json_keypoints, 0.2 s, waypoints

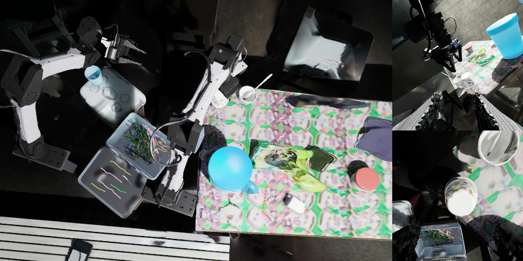R 420 -327 732, 12 0 -99, -47 -88 -5, 81. L 401 -36 800, -11 -99 2, -84 8 -54, 39. Camera -81 -404 1782, 28 10 -95, 32 -95 0
{"right": {"points": [405.9, -327.0, 851.2, 443.6, -282.7, 734.6, 396.1, -372.1, 729.4]}, "left": {"points": [414.0, 83.5, 797.5, 376.5, -33.4, 783.6, 425.7, -38.2, 815.5]}}

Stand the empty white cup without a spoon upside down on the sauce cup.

{"right": {"points": [405.8, -328.1, 844.4, 442.1, -282.9, 727.7, 394.3, -372.7, 722.5]}, "left": {"points": [414.0, 83.5, 797.7, 376.1, -33.4, 783.6, 426.0, -38.2, 816.1]}}
